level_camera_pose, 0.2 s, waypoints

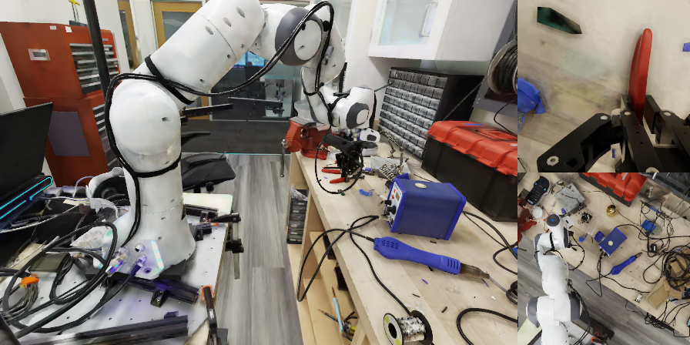R 359 452 891, 0 100 0, -41 0 91, 18. Camera 465, 1 44 90, 100 -3 0
R590613473500600500459500591018

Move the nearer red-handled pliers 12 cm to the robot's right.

R589611472500600500460500592001
